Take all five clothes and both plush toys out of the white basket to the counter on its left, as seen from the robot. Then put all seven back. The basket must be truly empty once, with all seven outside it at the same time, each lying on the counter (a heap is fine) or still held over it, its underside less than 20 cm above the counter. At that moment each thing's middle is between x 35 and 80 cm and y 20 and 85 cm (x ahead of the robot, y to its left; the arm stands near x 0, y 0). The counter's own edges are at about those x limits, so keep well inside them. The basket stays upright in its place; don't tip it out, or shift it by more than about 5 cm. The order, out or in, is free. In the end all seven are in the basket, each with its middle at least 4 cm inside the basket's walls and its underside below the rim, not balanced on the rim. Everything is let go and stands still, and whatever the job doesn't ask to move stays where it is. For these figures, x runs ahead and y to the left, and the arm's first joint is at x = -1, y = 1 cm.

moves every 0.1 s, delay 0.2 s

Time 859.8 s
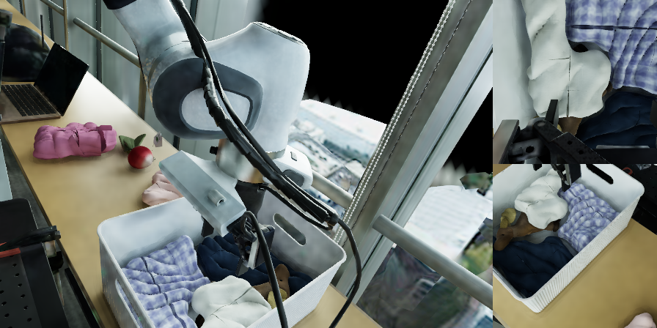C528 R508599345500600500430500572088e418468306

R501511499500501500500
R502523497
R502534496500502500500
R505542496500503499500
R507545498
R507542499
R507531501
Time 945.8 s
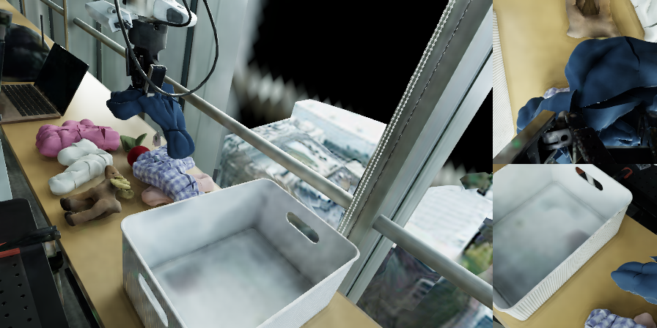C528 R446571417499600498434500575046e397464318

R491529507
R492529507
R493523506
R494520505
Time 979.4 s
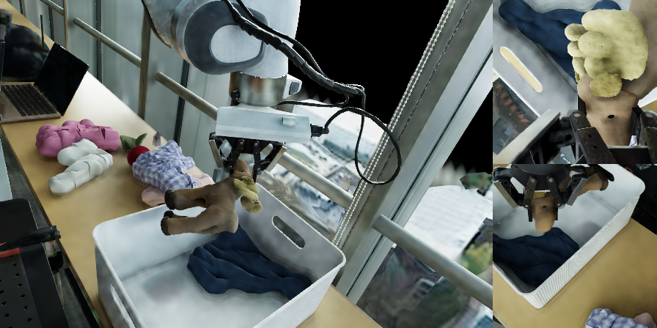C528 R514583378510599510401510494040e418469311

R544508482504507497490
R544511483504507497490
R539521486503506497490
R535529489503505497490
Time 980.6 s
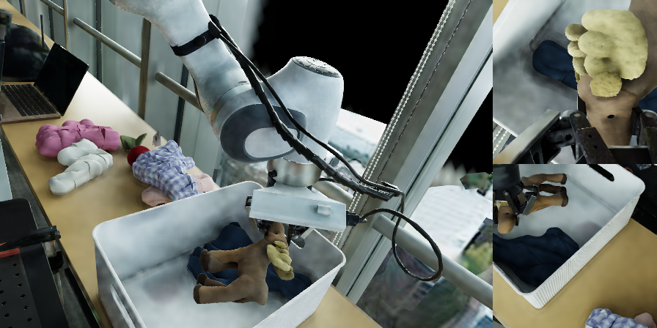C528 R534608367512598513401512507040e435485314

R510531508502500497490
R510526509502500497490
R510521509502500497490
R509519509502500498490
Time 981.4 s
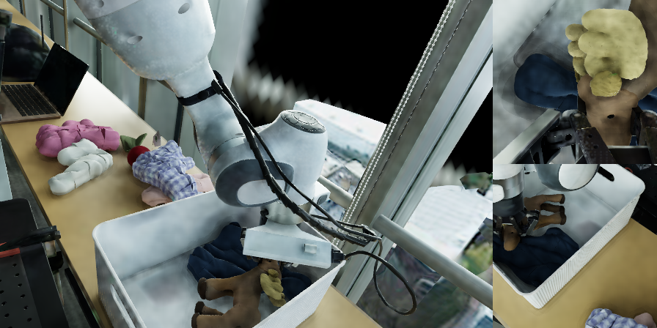C528 R536625368512598512401512507040e441495317

R506508508502500497490
R506510508502500497490
R506512508502500497490
R506512508502500497490
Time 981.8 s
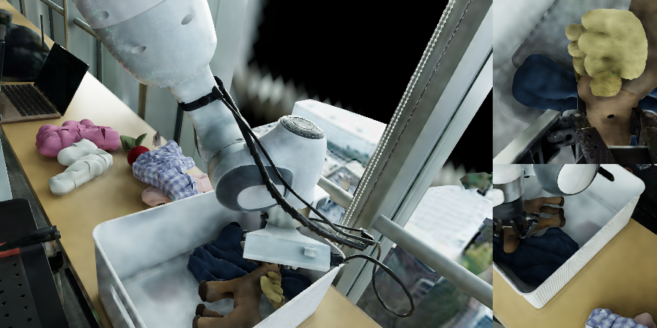C528 R536626368513598512401512507040e442496318

R505511508502500497519
R505509508502500497519
R504508507502500497519
R504506507502500498512
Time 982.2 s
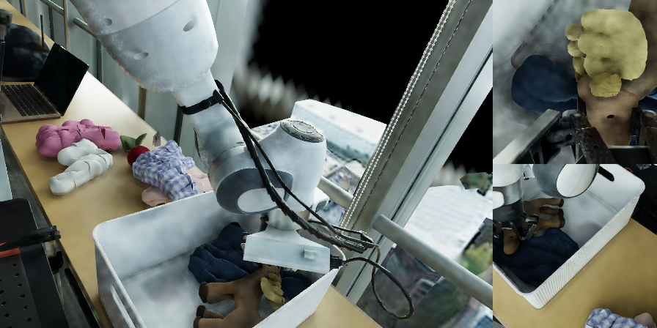C528 R537628369513598512401512507047e442498318

R504504507502500498500
R503502505
R502500504
R501499502
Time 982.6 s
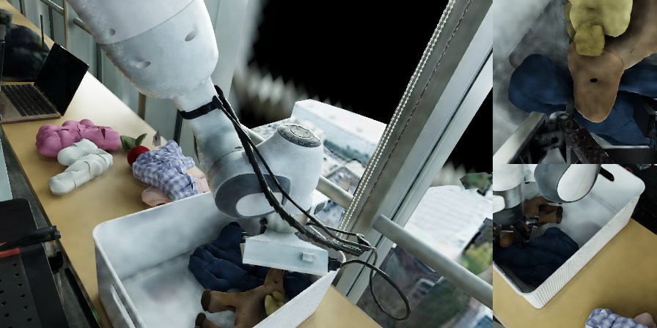C528 R538630370514598513401513507059e443499318

hold
hold
hold
hold
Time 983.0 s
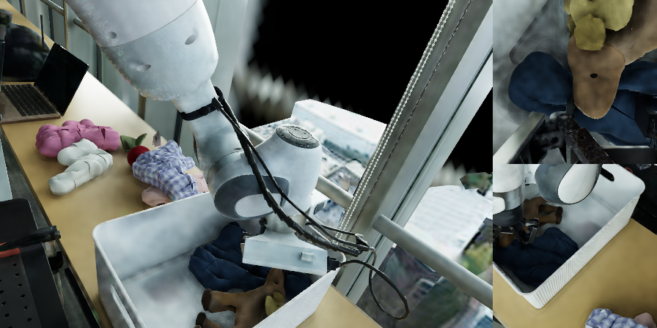C528 R538630371515598514401514508059e443499319

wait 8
R497476497
R494452495
R492431494
R485418492
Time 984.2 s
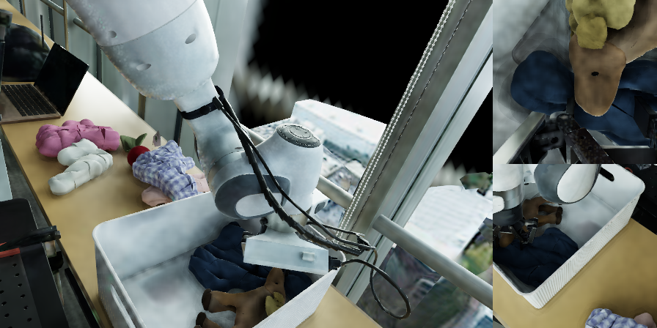C528 R539626371516598515401515508059e442497318

R475419497499503503530
R468424502498506504530
R459446510498510505526
R454465517498513505517
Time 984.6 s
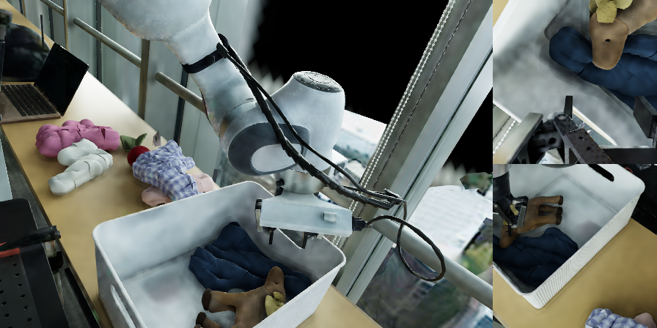C528 R540602372517597517402516509071e435486315

R451484520497516505507
R452495520496517505500
R454500518495518505500
R457500517495518504500
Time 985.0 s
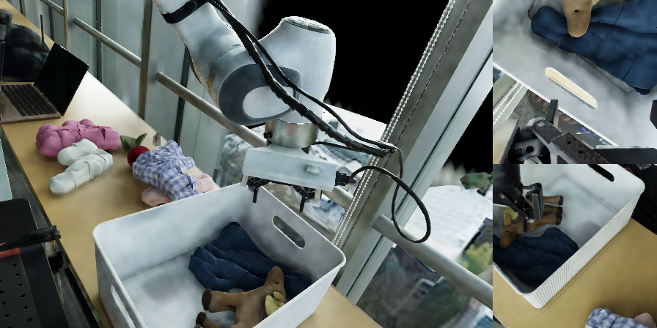C528 R528593382515597517403512521088e427479316

R458499516495518504500
R459498516495518504500
R459497515495519503500
R460497515495519503500
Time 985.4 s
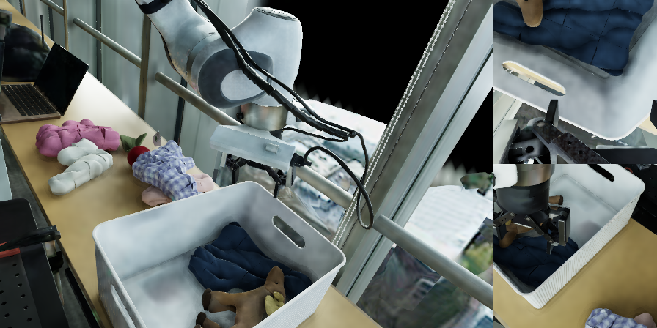C528 R517593392514598515407508536088e422477320

R460498515495519503500
R461498516495518503500
R462498516495518503500
R462498515495518502500
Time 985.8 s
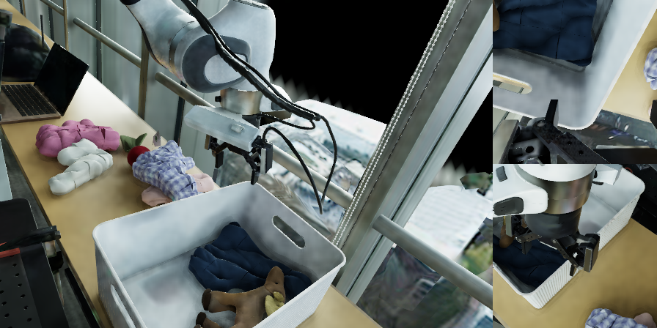C528 R506593402512598513414504550088e418476324

R463499515495519502500
R464499516494519502500
R464500516494519502500
R466500517495518502500
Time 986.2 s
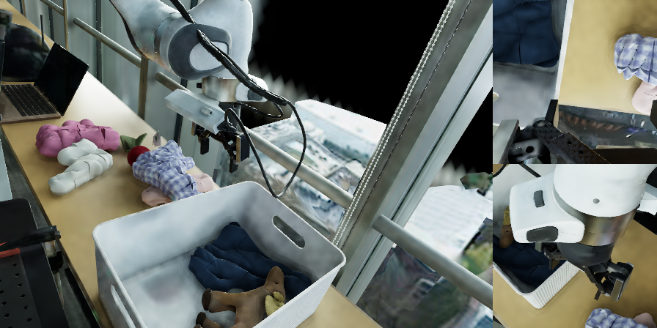C528 R494593411511599511423501564088e414476328

R468500518495518502500
R470501519495518501500
R471503521495519501500
R472505522494519501500
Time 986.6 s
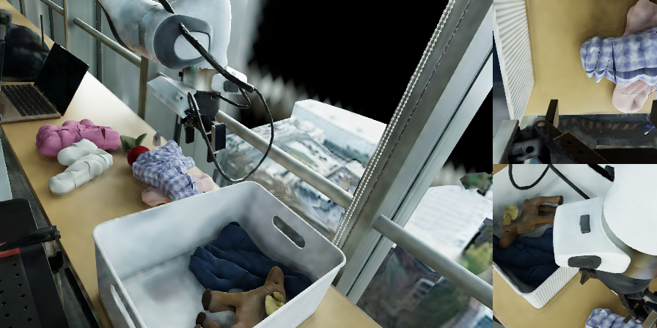C528 R483594419508599509434499575088e410476331

R473508523494519501500
R474509524494518501500
R475509525495518501500
R475509526495519501500
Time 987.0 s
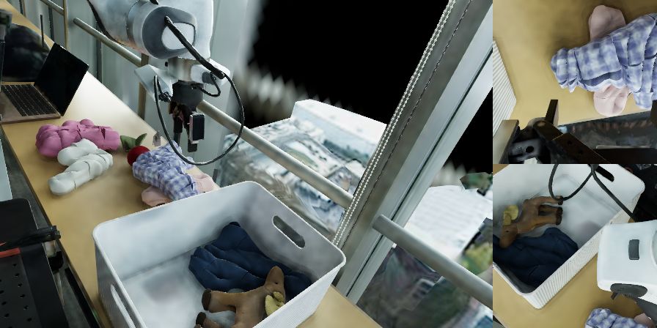C528 R471594428507600507447498585088e406477335

R474509526495519501500
R473509527495519502500
R473509528496519502500
R473510528496519502500
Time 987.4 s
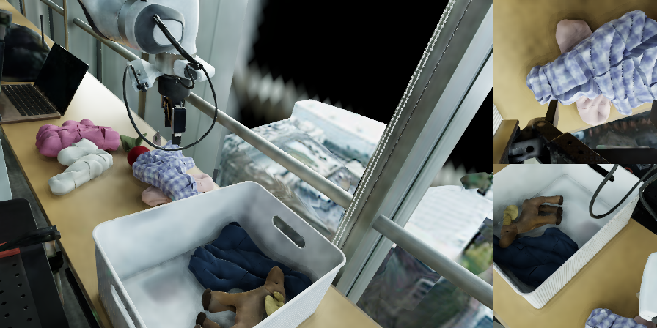C528 R462596437505600505460498592088e404481340

R473510528496519502500
R472510529496519502500
R472510529496519501500
R472510529496519501500
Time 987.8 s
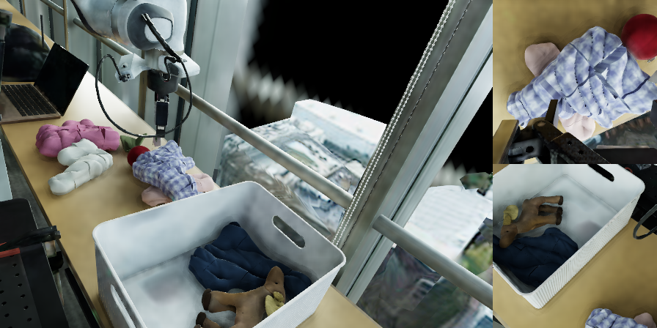C528 R451598446502600504475496597088e401485345

R482508519495515500500
R485509517495514500500
R488510515496513500500
R488510515496513501500
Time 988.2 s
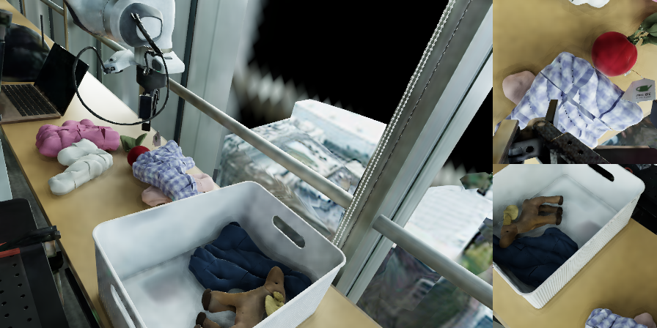C528 R442600454501600504488496599088e399489349

R491509510496510500500
R492509508496509500500
R493508507496508499500
R494508506496508499500
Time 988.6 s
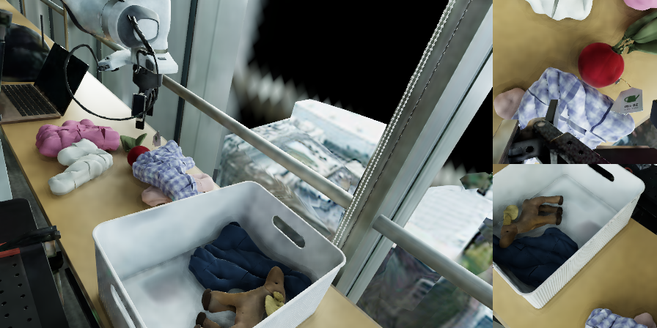C528 R438603458499600504496496600088e398492352

R494508505495508499500
R495507504495507499500
R496507503496507499500
R496507503496507499500
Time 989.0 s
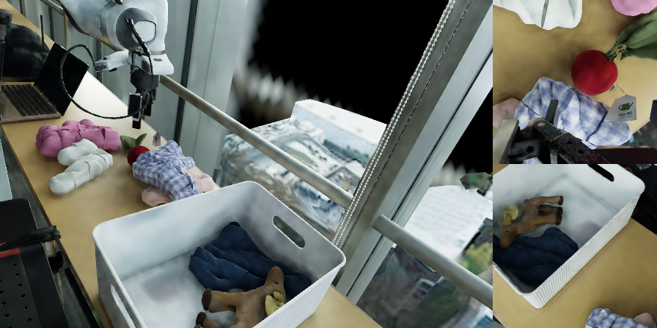C528 R436604461499600503501497600088e397495354

R496507502496507499500
R498505500496505499500
R500504499496504499500
R501502497496504499500
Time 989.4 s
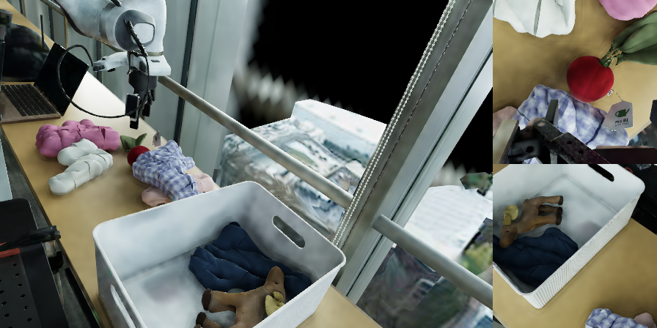C528 R434606463498600504504496600088e397497355

R501502496496504499500
R501502496496504499500
R501502495496504499500
R501502497496503498500
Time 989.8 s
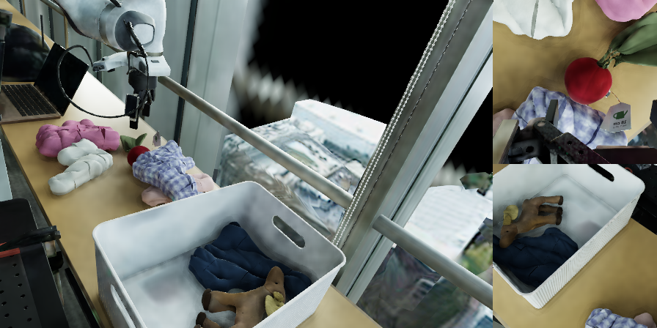C528 R434606463498600503505497600088e396497355

R500502499497502499500
R500501500
hold
R502500499
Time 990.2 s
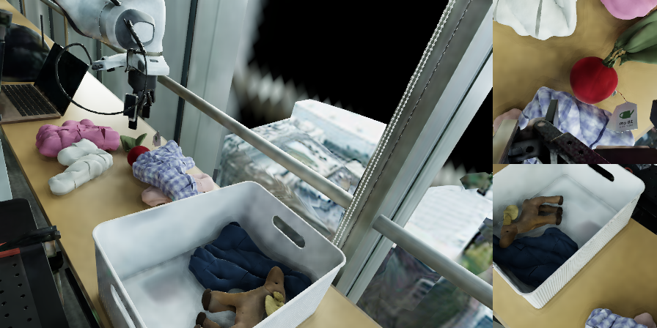C528 R434606462499600500507500600088e396498356

R502500499
hold
hold
hold
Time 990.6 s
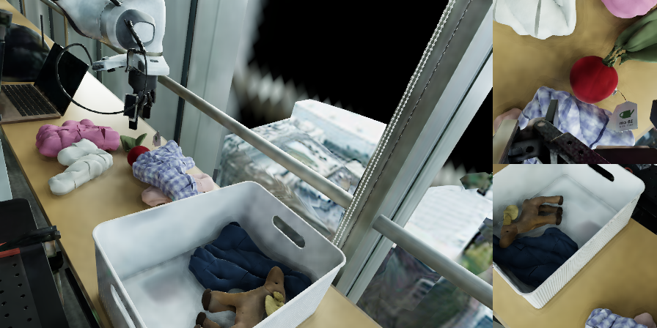C528 R434606462500600500508500600088e395499357

R502512500
R504524500
R505535500
R507542503502499499500
R507544506503499499500
R505541507504499500500
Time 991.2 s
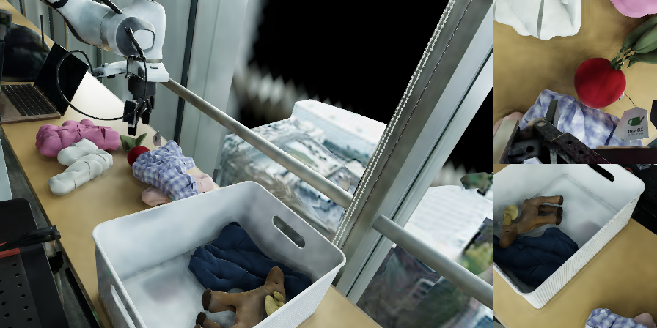C528 R435614460500600497508503600088e396502358

R504530508504499500500
R503524508504499500500
R502519509504499501500
R501517508504499501500
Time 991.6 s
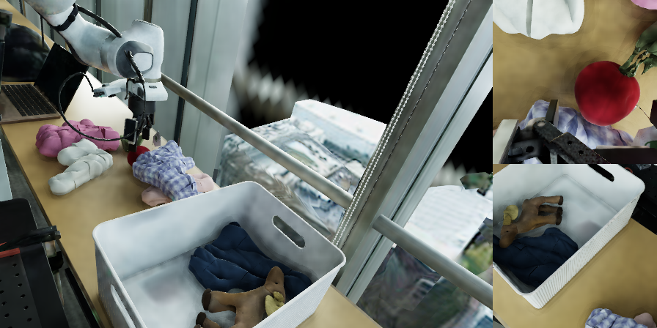C528 R436625460501600497508503600088e397508360

R501516508504499501500
R501514508504499501500
R501510508504499501500
R501509508504499501500
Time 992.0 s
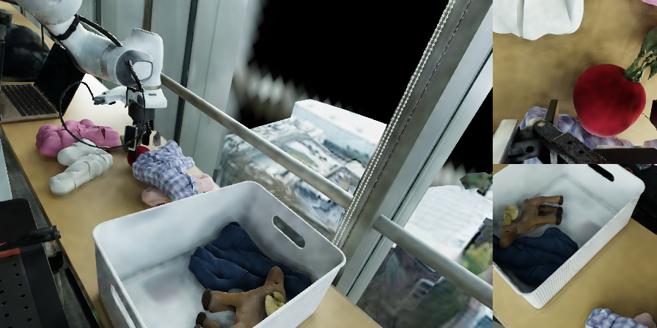C528 R436629460501600497508503600088e397511361

R500509508504499501500
R500510507504499501500
R500510507504499501500
R500509507504499501500
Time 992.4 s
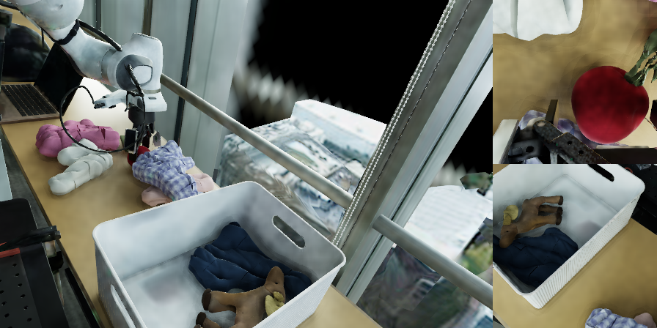C528 R436632460501600497508503600088e397513362

R500507507503499501460
R500504507503499502460
R500503507504499502460
R500502506503499502460
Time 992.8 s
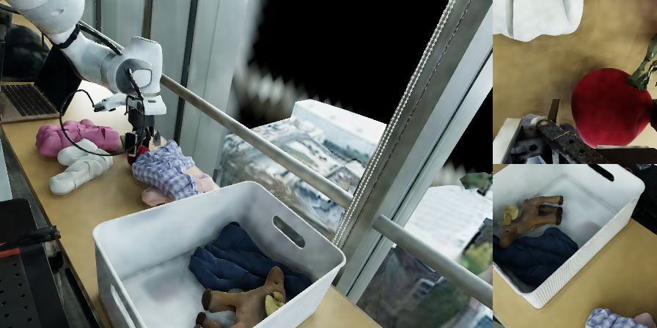C528 R436633461501600497508502600074e397514362

R499502505503499502460
R500502505503499501460
R500501504503499501460
R499501503502499500460
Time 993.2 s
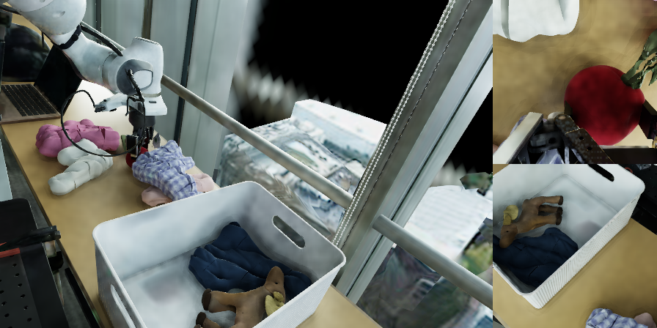C528 R436634461500600499508501600062e398514362

hold
hold
R499501498
R499501498
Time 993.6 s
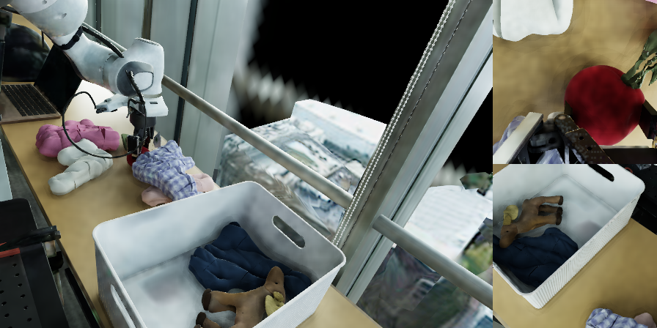C528 R436634463500600501507499600062e398514362

R499501498
R499500498
R499500498
R499500498
R499500498
R499500498
R499500498
R499500498
R499479497
R499458497
R499438497
R500423495
R501416488497500500490
R502416483496500500490
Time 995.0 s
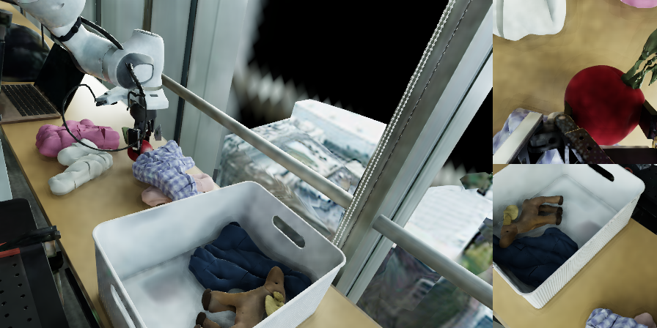C528 R436623465500600504507496600062e398508360

R505420475495500500490
R508424468495500500490
R512433460495501500490
R514440454495501500490
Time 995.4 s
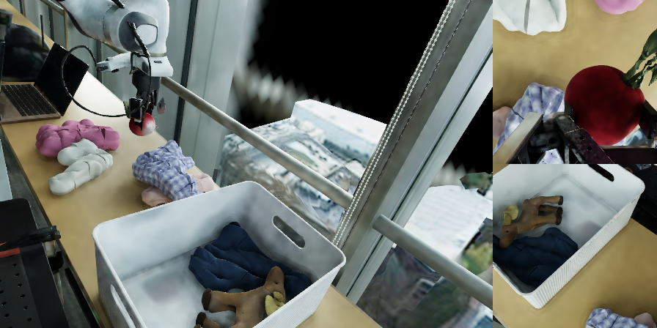C528 R437601463499600503507497600062e397497354

R513456456495501500490
R510469462495500500490
R507480469495500500490
R506486475496500500490
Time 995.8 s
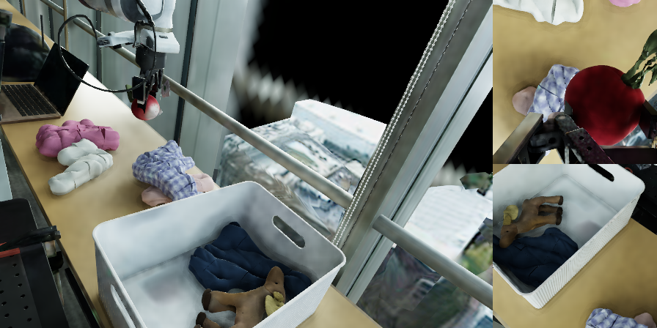C528 R440587455498600502508498600062e396487348

R507487478496500500490
R508487480496500499490
R508485480496500499490
R507485482497500499490
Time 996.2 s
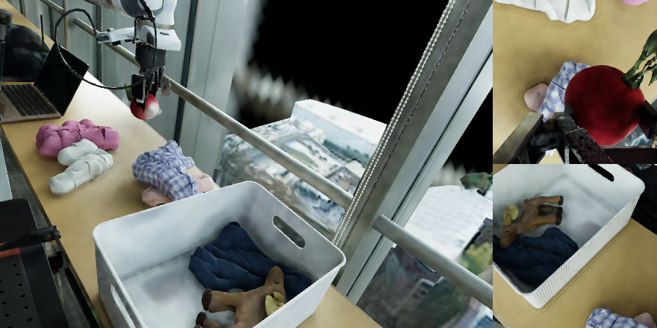C528 R441586451497600501509499600062e396484346

R506486484497500499490
R506487486497500499490
R506488488497500499490
R506489489497500499490
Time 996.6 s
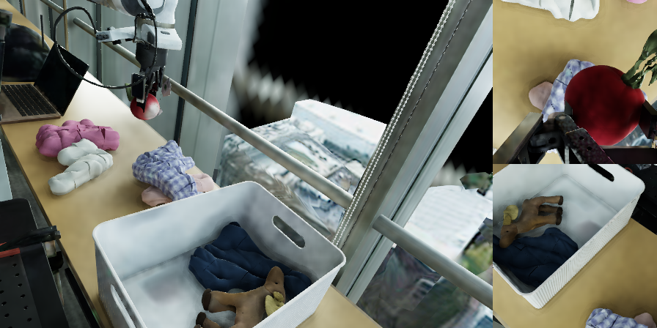C528 R441585449497600501509499600062e396483345

R506489489497499499490
R505490491497500499490
R503493494
R501497497
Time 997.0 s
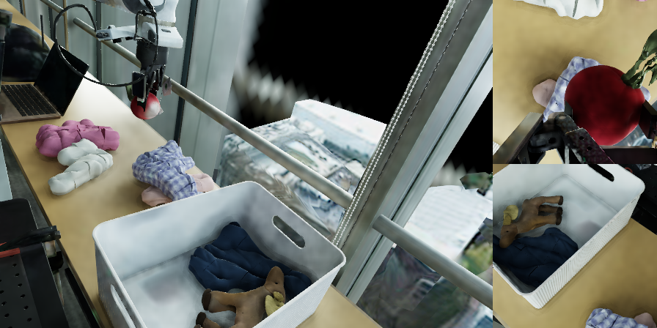C528 R443584447497600499509501600062e396482344

hold
hold
R500502501
R500502502
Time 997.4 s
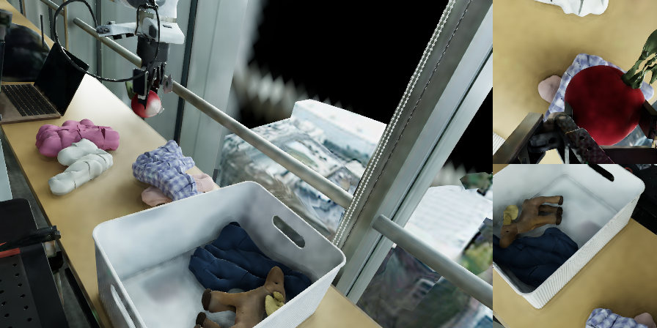C528 R443582446498600498508502600062e396481343

R500502502
R500501502
R500501502
R500501502
R500501502
R500501502
R500501502
R500501502
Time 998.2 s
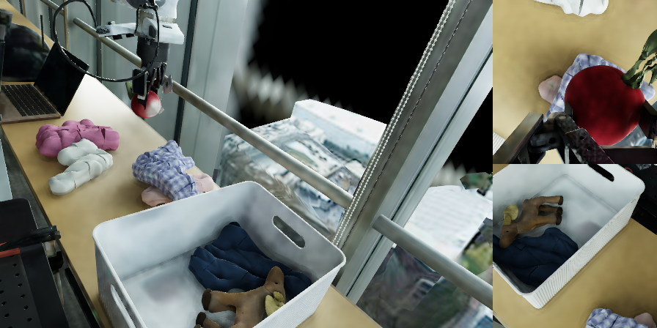C528 R443583446498600498509503600062e396481343

R500500502
R500500502
R500500502
R500500502
R501500502
R501500502
R501500502
R507498488
R512495475499501501490
R517494462
R518493451498501502490
R517492445499500503490
R514492443499500504490
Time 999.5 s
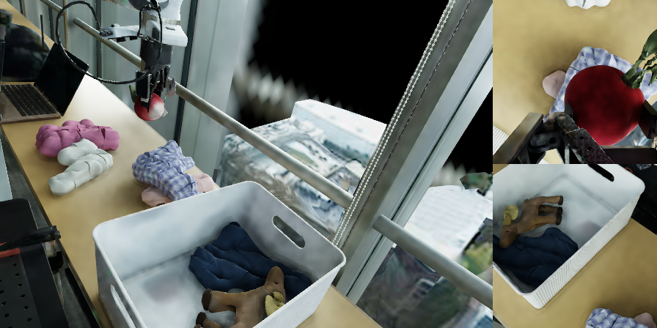C528 R449583440498600496512504599062e397479341

R512493442499500504490
R511495443499499504490
R510496443500499503490
R510497444500499503490
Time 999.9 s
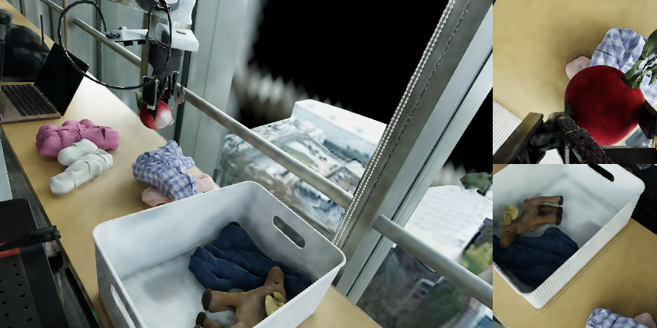C528 R455582428496600494514507599062e399475336

R510497444500499503490
R511497445500499503490
R511497446501499503490
R511497446501500503490
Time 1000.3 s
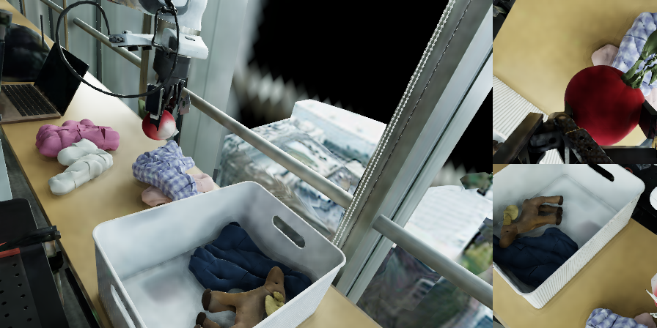C528 R461581415494599491515510598061e400471330

R511497447
R511498447501499502490
R510498447500499502490
R510498448
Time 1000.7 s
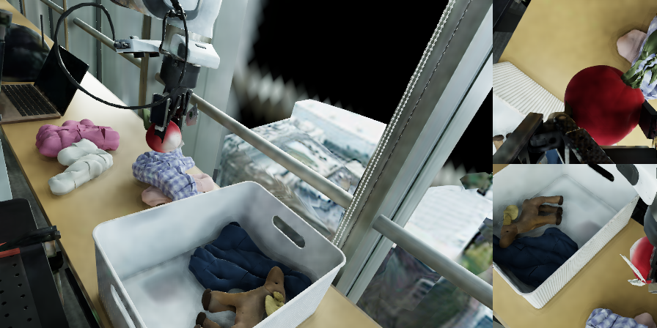C528 R468581401491599489517512598061e401468325

R510499448501499503490
R510498448501500503490
R510498448501500503490
R509498448
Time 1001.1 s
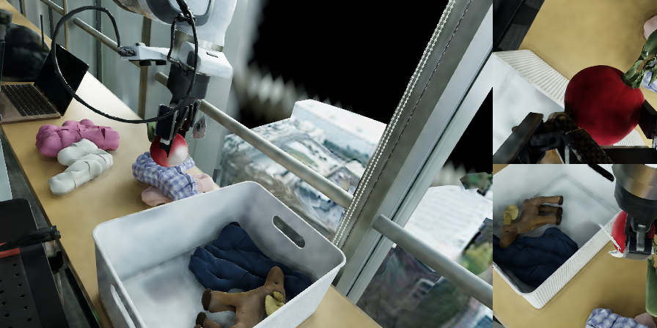C528 R474581388490599487519514597061e402466320

R508498448500499503490
R507498449500499503490
R507498449500499504490
R506498449500499504490
